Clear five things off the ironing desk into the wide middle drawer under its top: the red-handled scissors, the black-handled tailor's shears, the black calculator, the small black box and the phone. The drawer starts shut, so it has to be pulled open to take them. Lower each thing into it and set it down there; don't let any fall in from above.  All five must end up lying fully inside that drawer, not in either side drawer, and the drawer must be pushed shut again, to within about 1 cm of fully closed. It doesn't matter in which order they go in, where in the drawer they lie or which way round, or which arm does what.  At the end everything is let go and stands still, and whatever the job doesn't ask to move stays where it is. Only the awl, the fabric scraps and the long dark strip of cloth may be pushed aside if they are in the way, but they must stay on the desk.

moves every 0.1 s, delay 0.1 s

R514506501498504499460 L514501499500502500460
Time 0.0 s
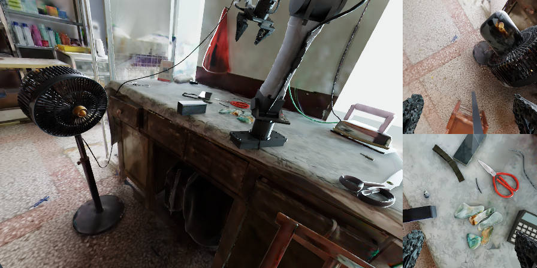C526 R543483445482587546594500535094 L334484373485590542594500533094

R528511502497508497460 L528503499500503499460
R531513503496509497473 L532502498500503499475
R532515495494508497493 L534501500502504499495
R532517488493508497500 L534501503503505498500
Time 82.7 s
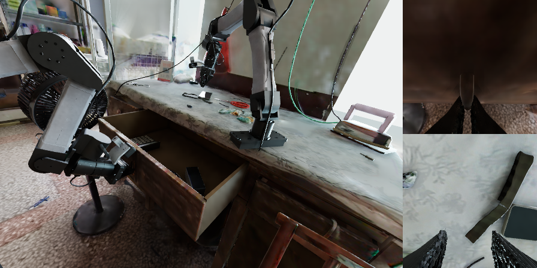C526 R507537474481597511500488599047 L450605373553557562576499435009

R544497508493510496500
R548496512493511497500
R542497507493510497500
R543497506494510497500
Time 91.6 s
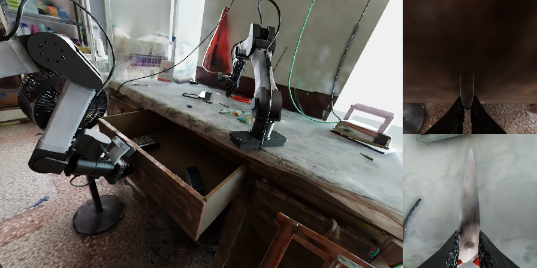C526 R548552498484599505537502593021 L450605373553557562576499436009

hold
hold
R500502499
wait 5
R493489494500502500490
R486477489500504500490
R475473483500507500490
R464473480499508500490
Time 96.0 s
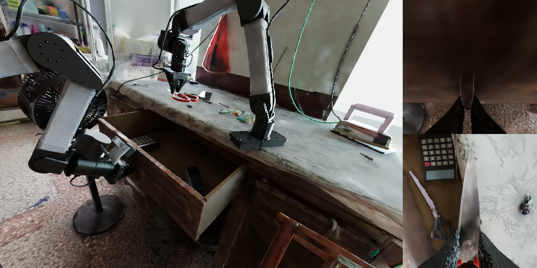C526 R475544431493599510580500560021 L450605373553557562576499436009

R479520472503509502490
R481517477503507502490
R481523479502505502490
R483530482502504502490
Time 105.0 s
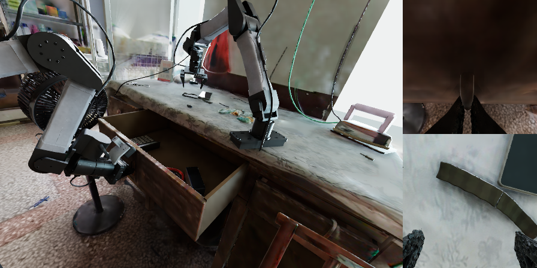C526 R494544483498595532600500506093 L450605373553557562577499436009

R530494535505511497500
R531494535506511497500
R531494538506511498500
R530495533506510498500
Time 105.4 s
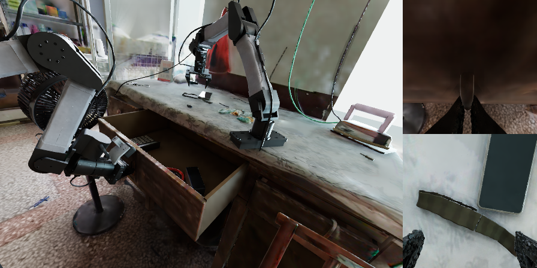C526 R501544493501594535600500498093 L450605373553557562577499436009

R527497530505509498500
R522499525505507498500
R518499525505506498500
R517500523505506498500
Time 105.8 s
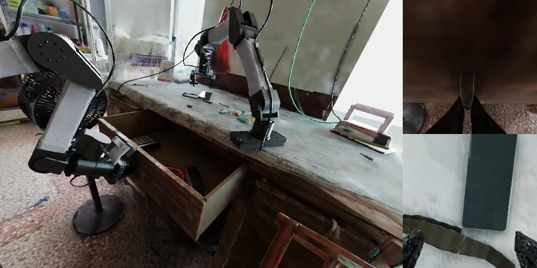C526 R507545499503593536600500491093 L450605373553557562577499436009

R516497523506505498500
R515496521506505498500
R514495521506505498500
R513494522507505498500
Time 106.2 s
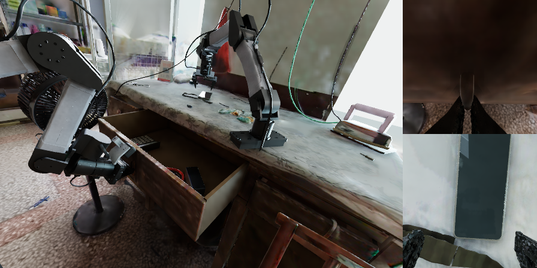C526 R509547502504593536599500489093 L450605373553557562577499436009

R513495521507505498500
R513495520507505498500
R512494520507504498500
R510493518507504498500
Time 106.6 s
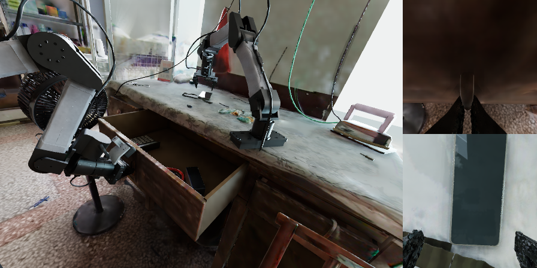C526 R511548504505593536599500487093 L450605373553557562577499436009

R509492517506503499500
R508492516506503499500
R508492516506503499500
R508493515506503498500
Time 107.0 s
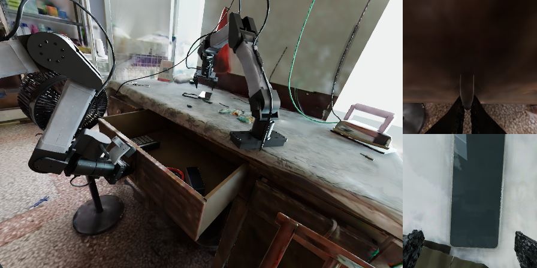C526 R511548505505593537599500487093 L450605373553557562577499436009

R507494513505503498500
R505495509504502499500
R502497505
hold
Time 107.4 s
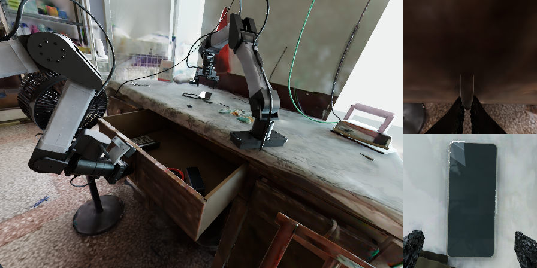C526 R513546508507591541599500484093 L450605373553557563577499436009

hold
hold
hold
R502510510
R504517519
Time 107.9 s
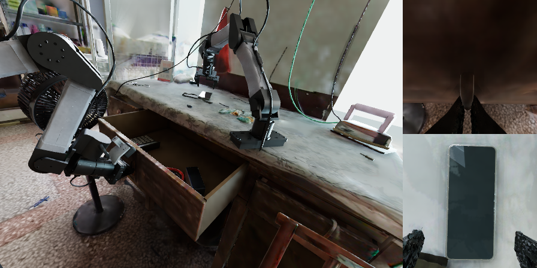C526 R513546509507591542599499484093 L450605373553557563577499436009

R504519520
R505521516
R503518512
R500514511
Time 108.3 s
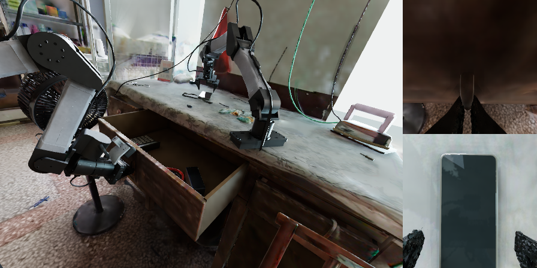C526 R515552515508590542598499482093 L450605373553557563577499436009

R499513509
R499509506
R499509502
R498509500
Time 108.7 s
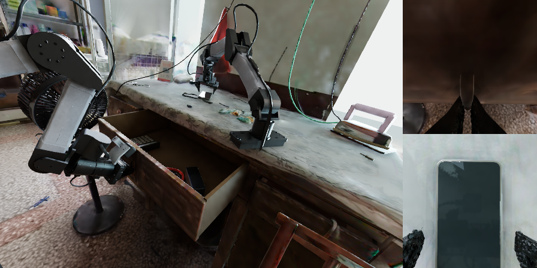C526 R516556518508590542598499482093 L450605373553557563577499436009

R497510499
R498513499
R498517498
R498519496497499500500
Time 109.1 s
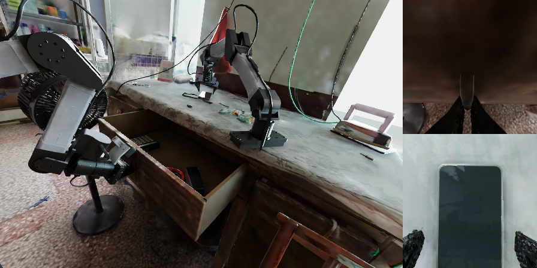C526 R515556520508589544598500482093 L450605373553557563577499436009

R499519495496499500500
R500516494496499500500
R499513494497499500500
R499509495497499500500
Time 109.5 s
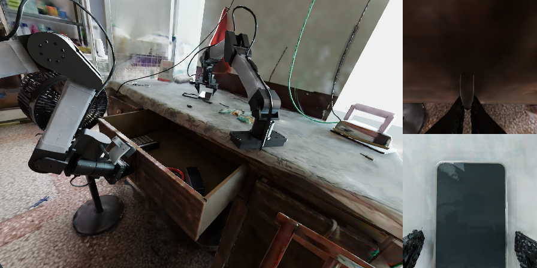C526 R515558520508590543598500482093 L450605373553557563577499436009

R499509494497499500500
R499509494497499500500
R499509494497499500500
R499507495
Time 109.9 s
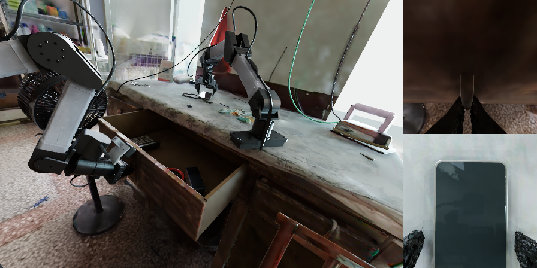C526 R515559519508590543598499482093 L450605373553557563577499436009

R499505497
R498503498
R498503498
R498502498
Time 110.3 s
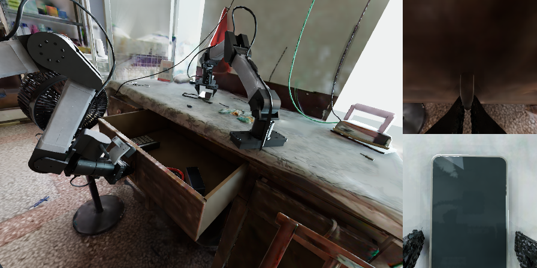C526 R516560519509590542598499482093 L450605373553557563577499436009

R499501498
hold
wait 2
R499501499500499500460
R499501499500499500460
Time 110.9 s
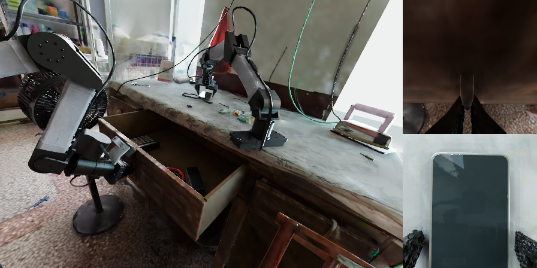C526 R515560519508590542599500483084 L450605373553557563577499436009

R500501498499500500460
R502500498499500499460
R502500498499500499460
R501483498
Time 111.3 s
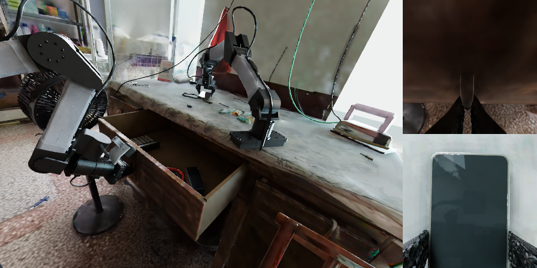C526 R515560519507590542599500483076 L450605373553557563577499436009

R501466498
R501466499
R501469501
R501476502
R501480503503501500490
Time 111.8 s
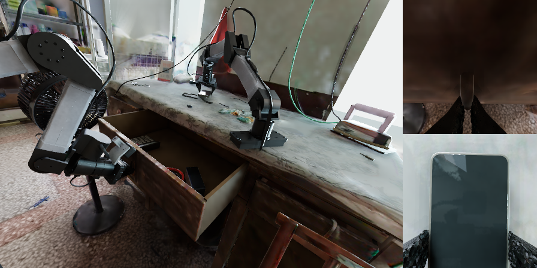C526 R515557517508592538599498484076 L450605373553557563577499436009

R500478506504501501490
R500478507505501501490
R500479507505501501490
R500482506505501501490
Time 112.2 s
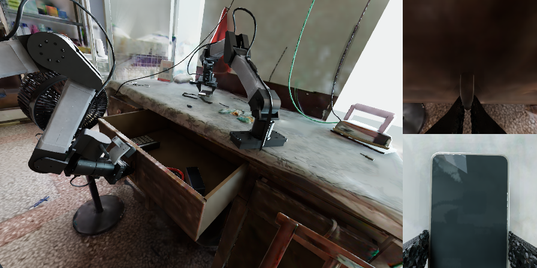C526 R515556517508592538599498484076 L450605373553557563577499436009

R500484506504501501490
R500484506504501501490
R500485505504501501490
R501490502
R502493501
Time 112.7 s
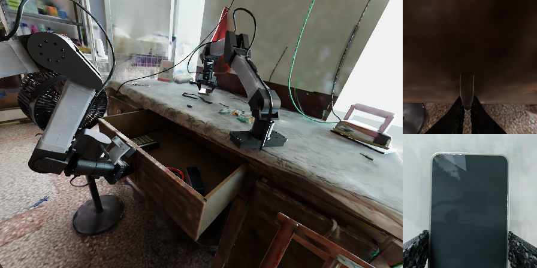C526 R515554518507592540599499484076 L450605373553557563577499436009

R502493501
R502494501
R502496501
hold
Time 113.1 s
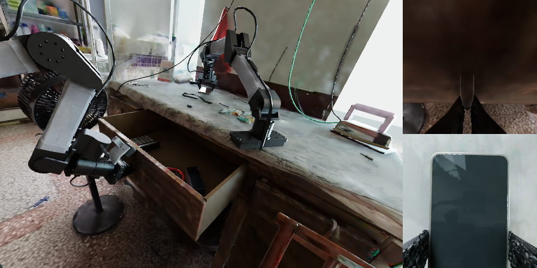C526 R515552518507591541599500484076 L450605373553557563577499436009

R501502500
R501503500
hold
R500499502
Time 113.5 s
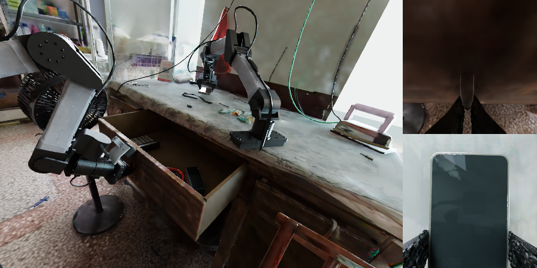C526 R515553518507591540599499484076 L450605373553557563577499436009

R500499502
R500499502
hold
hold
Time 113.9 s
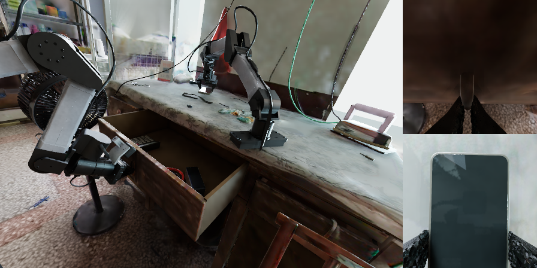C526 R515553518507591541599499484076 L450605373553557563577499436009

hold
R496489490500499500490
R491479481500498500490
R482475472500495500490
R473474470501494500490
R462480468501492500490
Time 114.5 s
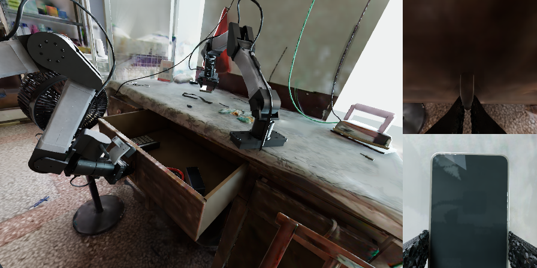C526 R516547513508591540599499484076 L450605373553557563577499436009

R464492474500493501490
R465501473499493500490
R469506471499493500490
R468505467499493500490
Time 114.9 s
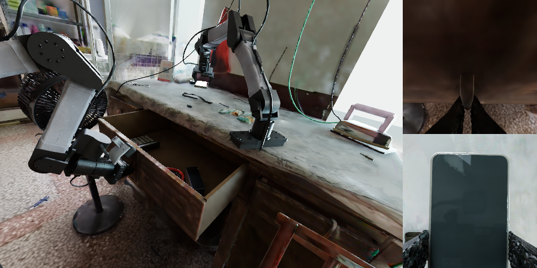C526 R506542505504591542600499492076 L450605373553557563577499436009

R470501474500494501490
R467497474501492501490
R467497472501492501490
R467500465500491500490
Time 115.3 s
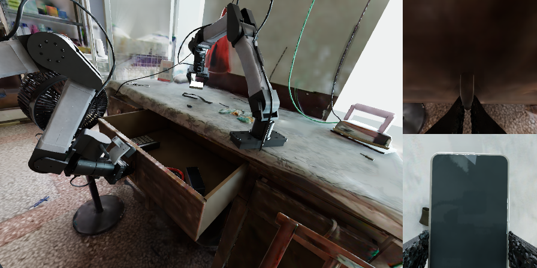C526 R498542496502591541600499499076 L450605373553557563577499436009

R472501471500492500490
R471502470500491501490
R472503469500491501490
R471504464500489500490
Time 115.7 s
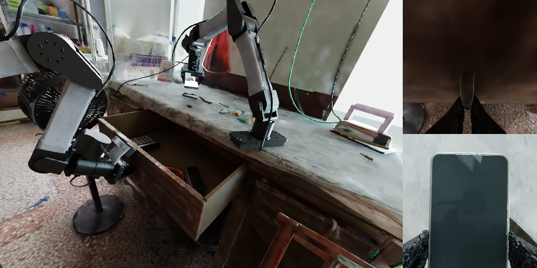C526 R491541487498591542600499507076 L450605373553557563577499436009

R473504470500490500490
R472504468500489500490
R473504466500488500490
R473505460499486500490
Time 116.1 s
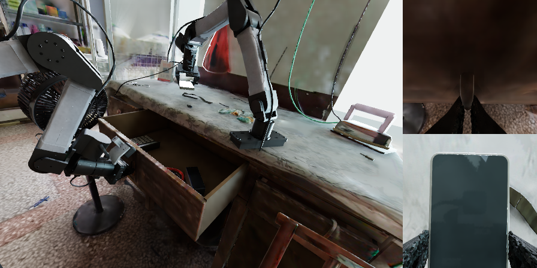C526 R484541477494591542599499516076 L450605373553557563577499436009

R476504467499488500490
R475504466499486500490
R475506464499485500490
R474508457499483500490
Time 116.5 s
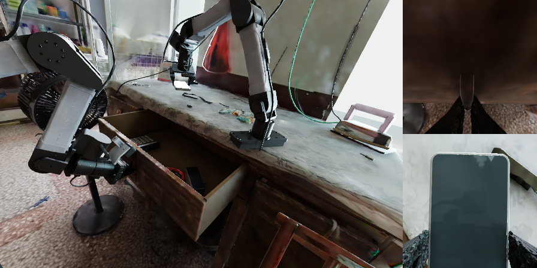C526 R478541467490590542597499525076 L450605373553557563577499436009

R476507463498485500490
R475506463498483500490
R475506462499482500490
R475509454498480500490
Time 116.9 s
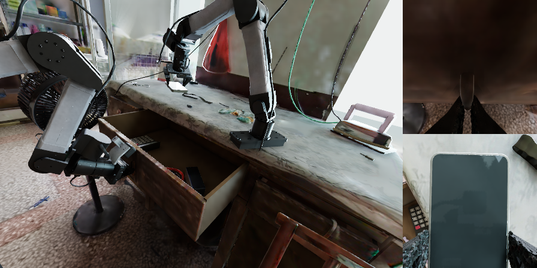C526 R472541457485590541593498537076 L450605373553557563577499436009

R477508460498483500490
R477509459498482501490
R478509458498482501490
R478511452498480500490
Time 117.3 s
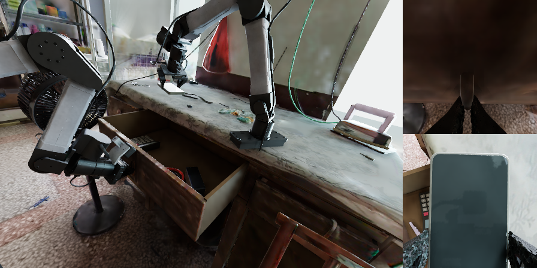C526 R467542446480590539587498549076 L450605373553557563577499436009

R479509460498482500490
R480513460498483501490
R483518459498484501490
R483523453498483500490
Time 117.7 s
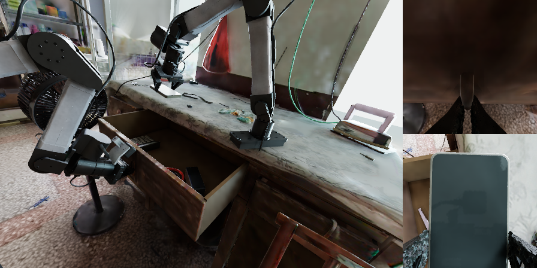C526 R463543436475590536580498560076 L450605373553557563577499436009

R483519459497485500490
R486522462497488501490
R491526464497490501490
R495534459497491500490
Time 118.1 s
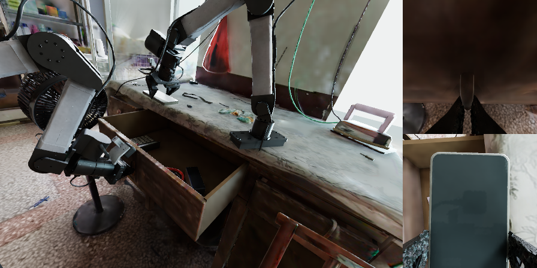C526 R460548425471590533573498569076 L450605373553557563577499436009

R495528464497493500490
R496529467498496501490
R499532470498500502490
R505539468498502501490
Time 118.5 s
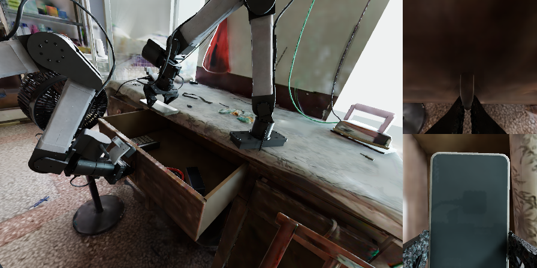C526 R461556415470590531568498573076 L450605373553557563577499436009

R505533474
R504532472
R504533469499500500490
R508539464
